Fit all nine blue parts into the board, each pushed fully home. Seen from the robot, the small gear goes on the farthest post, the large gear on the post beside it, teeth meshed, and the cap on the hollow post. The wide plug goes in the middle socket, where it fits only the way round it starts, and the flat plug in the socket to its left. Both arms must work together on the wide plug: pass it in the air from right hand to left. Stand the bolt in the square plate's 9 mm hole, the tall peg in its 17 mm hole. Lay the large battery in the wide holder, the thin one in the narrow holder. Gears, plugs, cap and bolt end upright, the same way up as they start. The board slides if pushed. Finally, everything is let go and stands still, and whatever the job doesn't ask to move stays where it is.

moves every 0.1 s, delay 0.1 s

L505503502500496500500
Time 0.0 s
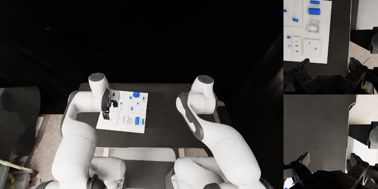C554 R576722373499600497499497400085e577636257 L452720375500600499501499400085e452636257

L509507504500493500500
L516512508500487500500
L523518510500484500500
L529526513499479499500
L532531514499476499500
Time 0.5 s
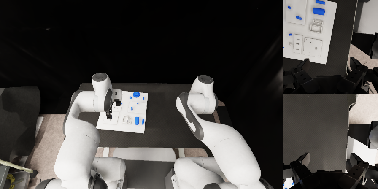C554 R576722373499600497499497400085e577636257 L455721377499600501514501401085e453635259

L533535515499474499500
L532536515499473499500
L531537515499473499500
L530536515499472498500
L529537514499472498500
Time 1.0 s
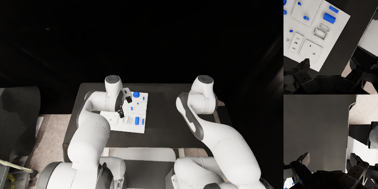C554 R576722373499600497499497400085e577636257 L468731383498600501545502410085e457631269

L528537514499472498500
L528537514499472498500
L528537514498472498500
L528538515498472498500
L529538516498473498500
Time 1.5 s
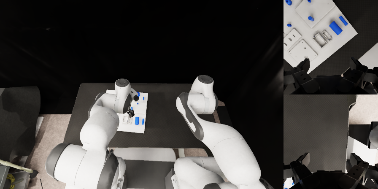C554 R576722373499600497499497400085e577636257 L477743387498600501573502432085e460629281

L528539516499473498500
L528540516499473498500
L525541515499473498500
L522542515498473499500
L518542514498474499500
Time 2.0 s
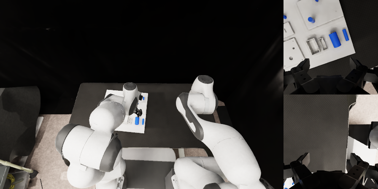C554 R576722373499600497499497400085e577636257 L487756391499600501592501461085e461629296

L517542513499475499500
L512532510499483499500
L510529508499485499500
L507526507499486499500
L505520507500489500500
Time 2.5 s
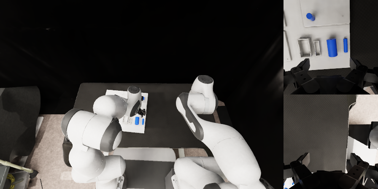C554 R576722373499600497499497400085e577636257 L492768394499600500599501487085e460630311

L504520505499493500500
L504520505499495499500
L503519505500497499500
L502519505
L501516504
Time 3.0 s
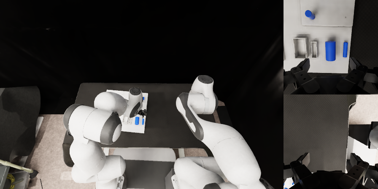C554 R576722373499600497499497400085e577636257 L493773395500600500600500495085e459632317

L501515504
L501514504
L502515504
L502514503
L502511502
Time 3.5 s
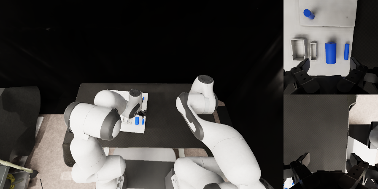C554 R576722373499600497499497400085e577636257 L493777395500600500600500496085e458633321

L502509502
L502507502
L502505503
L502505503
L503505502
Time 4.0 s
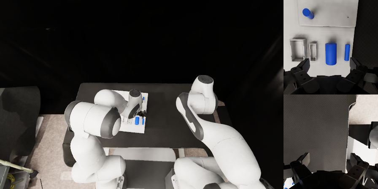C554 R576722373499600497499497400085e577636257 L493778396500600500600500496085e458634322

L502504501
L502503500
hold
hold
hold
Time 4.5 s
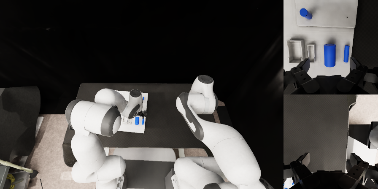C554 R576722373499600497499497400085e577636257 L494780396500600500600500496085e457635324

hold
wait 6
L499503499500499501461
L499508498500500501461
L500512497500500500462
L501516496499501499477
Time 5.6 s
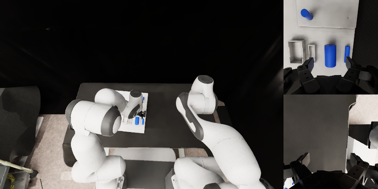C554 R576722373499600497499497400085e577636257 L494780396499600501600501496061e457635325

L501520496499500499494
L501520496
L501517497
L501515497
L501514498
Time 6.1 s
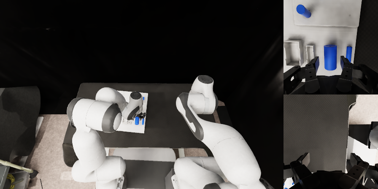C554 R576722373499600497499497400085e577636257 L494785395499600500600501496046e457637328

L501512499
L502512499
L502512500
L502510500
L502508500
